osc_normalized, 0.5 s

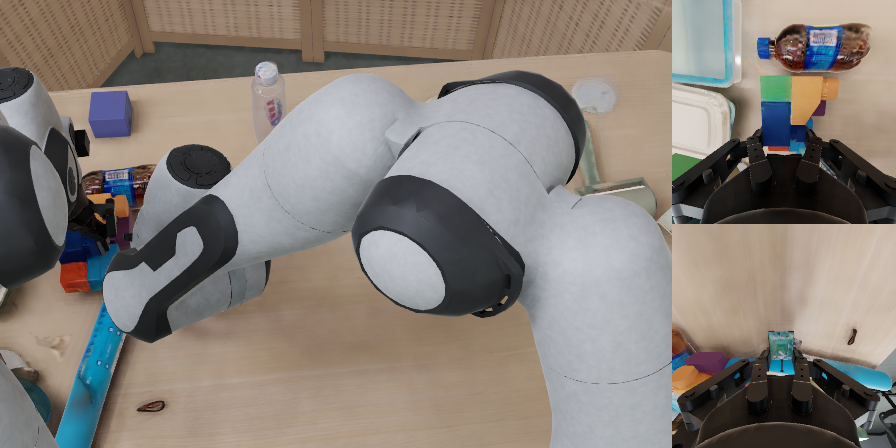R 404 232 54, 3 36 -93, -100 2 -2, 31. L 493 318 74, -2 0 -100, 1 -100 0, 55. Camera -152 37 1078, 53 -7 -84, -13 -99 0

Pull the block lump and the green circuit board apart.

[0.000, 0.002, 0.136, -0.002, 0.008, -0.001, 1.00, 0.004, 0.006, 0.135, 0.000, -0.003, -0.004, 0.65]
